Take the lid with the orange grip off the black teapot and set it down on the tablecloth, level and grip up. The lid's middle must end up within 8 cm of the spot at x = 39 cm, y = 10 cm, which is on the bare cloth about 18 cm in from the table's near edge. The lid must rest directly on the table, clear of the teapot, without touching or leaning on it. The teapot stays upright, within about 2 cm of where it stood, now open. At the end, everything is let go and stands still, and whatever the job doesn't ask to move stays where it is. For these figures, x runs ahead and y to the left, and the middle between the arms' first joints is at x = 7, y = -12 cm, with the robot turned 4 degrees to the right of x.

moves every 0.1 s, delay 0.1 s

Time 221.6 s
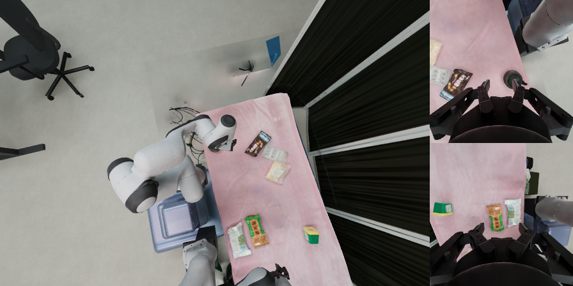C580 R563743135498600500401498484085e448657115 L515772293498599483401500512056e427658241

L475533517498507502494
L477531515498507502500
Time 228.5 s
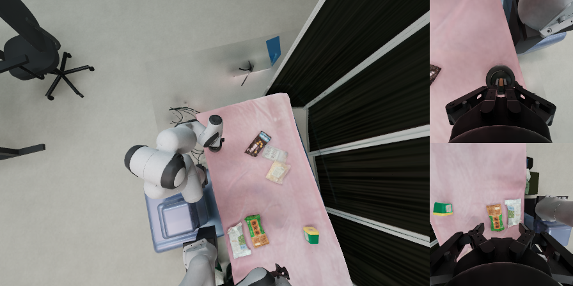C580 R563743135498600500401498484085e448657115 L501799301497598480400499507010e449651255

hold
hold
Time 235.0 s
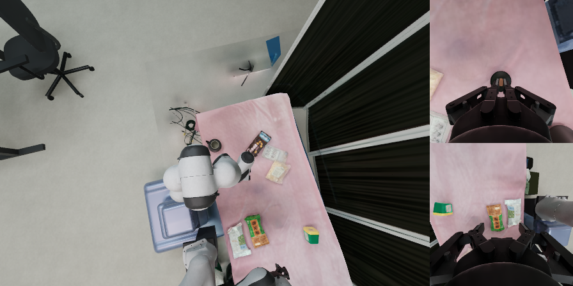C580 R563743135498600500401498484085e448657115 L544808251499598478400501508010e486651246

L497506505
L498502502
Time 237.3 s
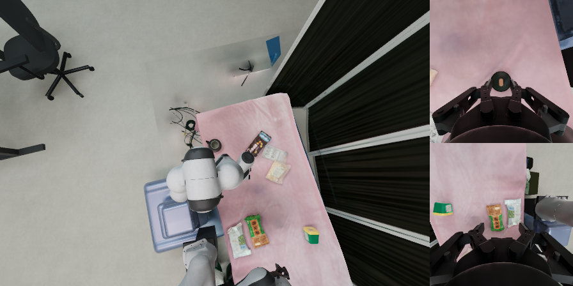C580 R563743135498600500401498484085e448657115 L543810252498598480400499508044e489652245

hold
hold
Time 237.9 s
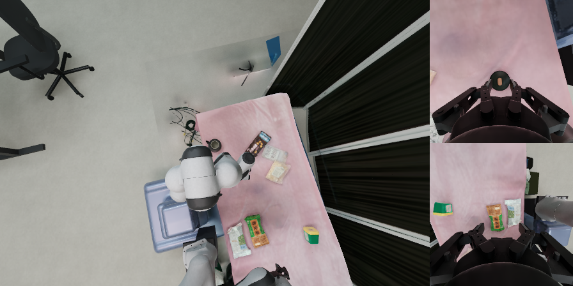C580 R563743135498600500401498484085e448657115 L542809253496598482400498510044e487651246

L501449497497497497500
L501444496497497496500
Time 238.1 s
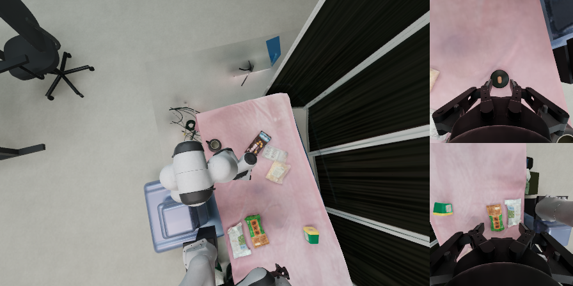C580 R563743135498600500401498484085e448657115 L542804253494598483401496510044e478650251

L501458495497497496500
L500474495498498497500
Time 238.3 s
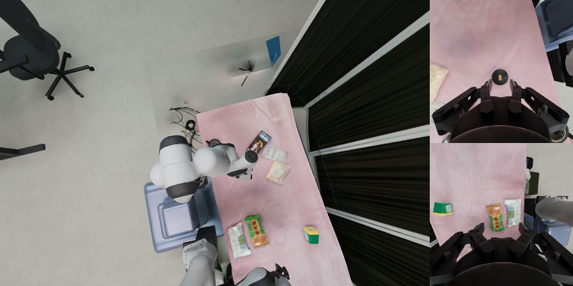C580 R563743135498600500401498484085e448657115 L543796253496598481400498509044e467649255

L499490495
L498500497
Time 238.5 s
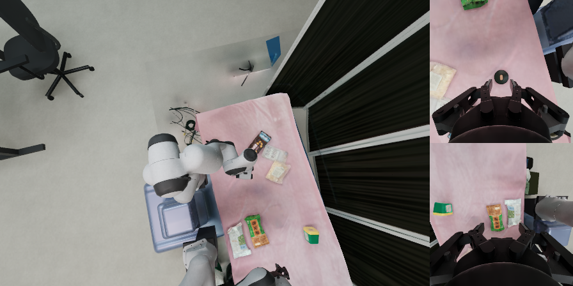C580 R563743135498600500401498484085e448657115 L543791253499598479400501508044e459650257

L499504498
L501504499
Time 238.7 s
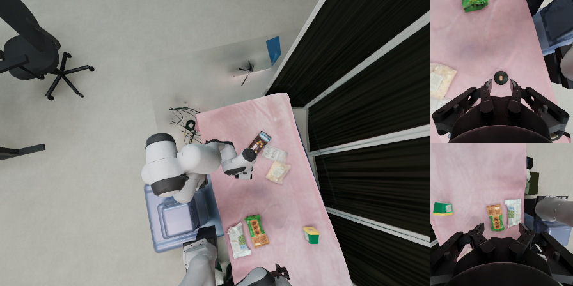C580 R563743135498600500401498484085e448657115 L542791252499598479400501508044e457650257

L502503500
L502503502
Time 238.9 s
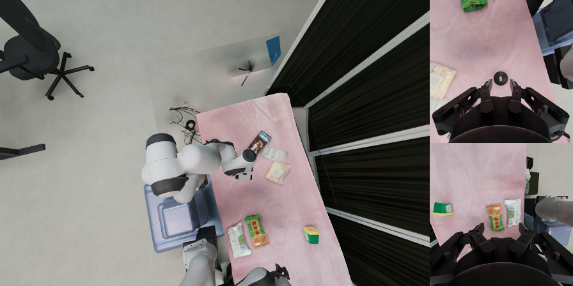C580 R563743135498600500401498484085e448657115 L542791251499598479400501508044e457650257

L501503503
L501503503
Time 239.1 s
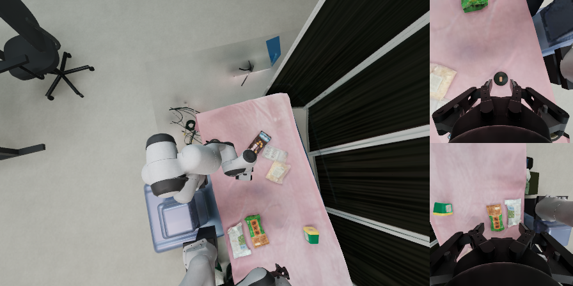C580 R563743135498600500401498484085e448657115 L542791251499598479400501508044e457650257

L501503503
L502503502
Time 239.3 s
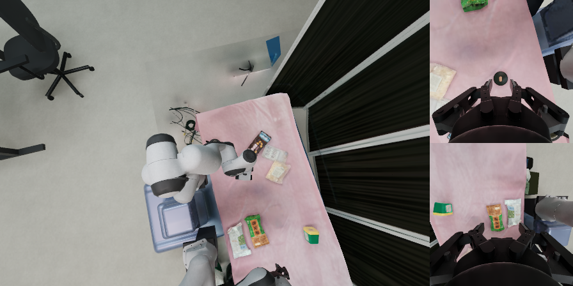C580 R563743135498600500401498484085e448657115 L542791251499598479400500508044e458650257

L503502502
L504500502
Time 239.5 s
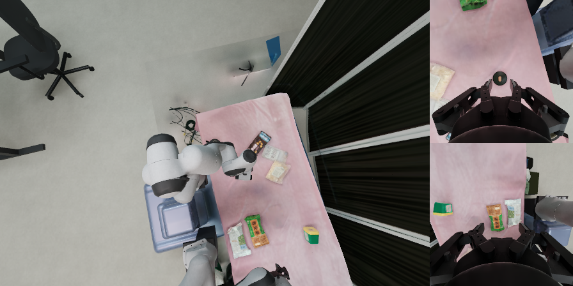C580 R563743135498600500401498484085e448657115 L542791252498598479400499508044e458650257

L504499501
L504499501
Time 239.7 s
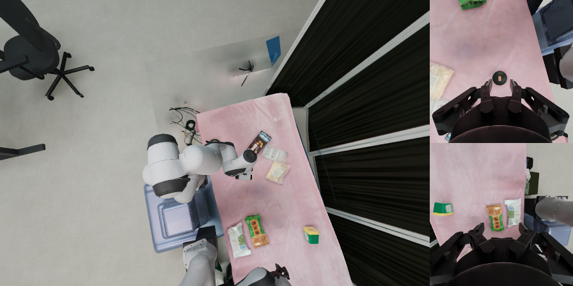C580 R563743135498600500401498484085e448657115 L542792252497598480400499508044e459649256

L502499500
hold
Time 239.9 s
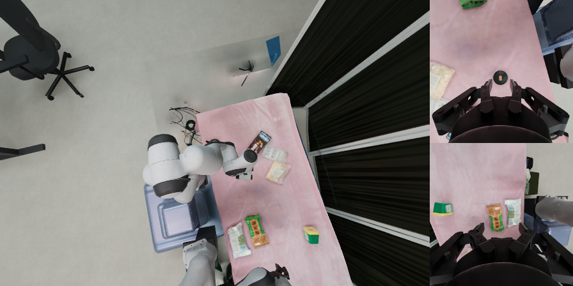C580 R563743135498600500401498484085e448657115 L542791252498598480400499508044e459649256

hold
hold
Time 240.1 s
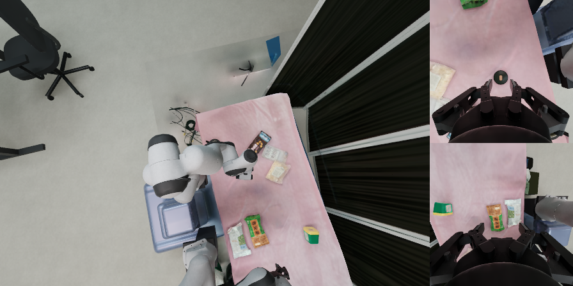C580 R563743135498600500401498484085e448657115 L543791252498598480400499508044e459649256

hold
hold
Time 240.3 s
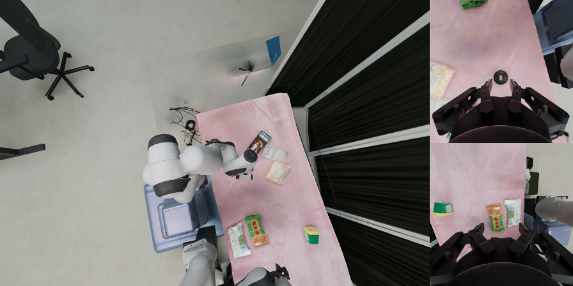C580 R563743135498600500401498484085e448657115 L543791252498598480400499508044e459649256

hold
hold
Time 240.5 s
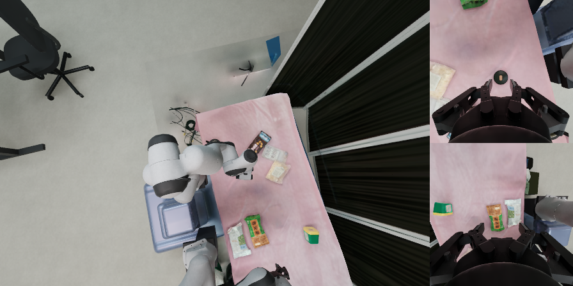C580 R563743135498600500401498484085e448657115 L543791252498598480400499508044e459649256

hold
hold
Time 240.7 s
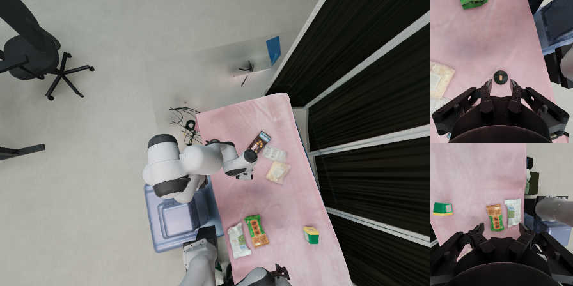C580 R563743135498600500401498484085e448657115 L543791252498598480400499508044e459649256

hold
hold
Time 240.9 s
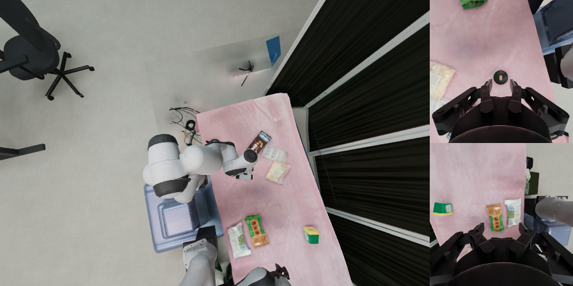C580 R563743135498600500401498484085e448657115 L543791252498598480400499508044e459649256

hold
hold
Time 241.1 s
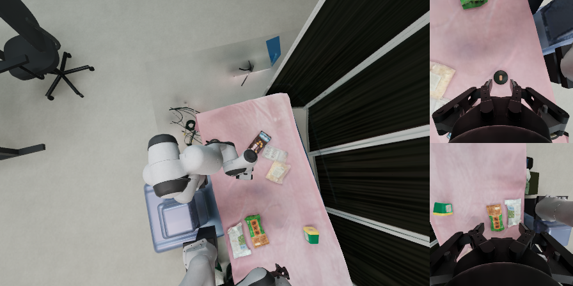C580 R563743135498600500401498484085e448657115 L543791252498598480400499508044e459649256

done
